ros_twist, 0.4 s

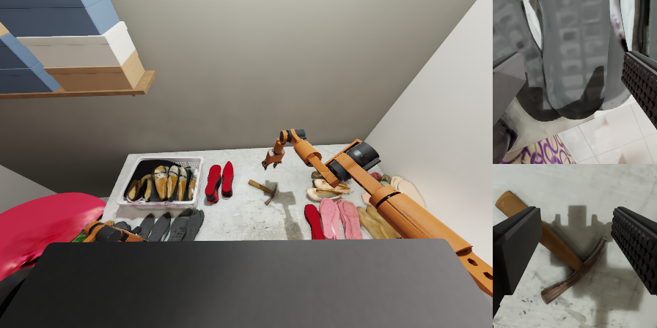R 650 -147 184, 19 6 -98, 24 -97 -1, 49. L 255 521 89, 8 -3 -100, -37 -93 -1, 66. Base. Camera 56 2 1016, 60 -1 -80, -1 -100 0

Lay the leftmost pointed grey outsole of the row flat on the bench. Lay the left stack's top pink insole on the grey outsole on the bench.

right_twist: {linear: {x: -0.114, y: 0.107, z: -0.063}, angular: {x: 0.21, y: 0.15, z: 0.17}}
right_gripper: {position: 0.051}
left_twist: {linear: {x: 0.003, y: -0.004, z: 0.005}, angular: {x: -0.01, y: -0.01, z: -0.01}}
left_gripper: {position: 0.068}
cmd_vel: {linear: {x: 0.000, y: 0.000}, angular: {z: 0.000}}
